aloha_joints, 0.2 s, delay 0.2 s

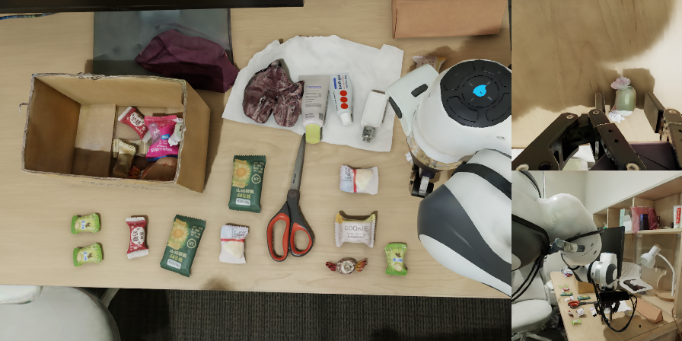R joints -57 60 61 -108 -65 125 -31, 608 -21 13, 0 1 -100, -93 38 0, 44. Camera 469 132 868, 19 12 -97, -14 -98 -15
[-0.999, 1.052, 1.056, -1.892, -1.140, 2.178, -0.547, 0.49]

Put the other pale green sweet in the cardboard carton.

[-1.002, 1.052, 1.056, -1.892, -1.142, 2.178, -0.545, 0.24]
